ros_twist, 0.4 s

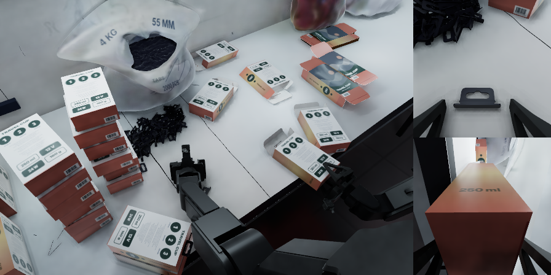R 291 -234 28, 100 3 0, 0 -1 100, 79. L 602 119 13, 76 -42 -50, -48 -88 1, 72. Camera 77 399 832, 54 -37 -75, -58 -82 -1

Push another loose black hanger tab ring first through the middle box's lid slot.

right_twist: {linear: {x: 0.000, y: 0.000, z: 0.000}, angular: {x: 0.00, y: 0.00, z: 0.00}}
right_gripper: {position: 0.070}
left_twist: {linear: {x: 0.000, y: 0.001, z: -0.003}, angular: {x: 0.01, y: 0.00, z: -0.02}}
left_gripper: {position: 0.063}
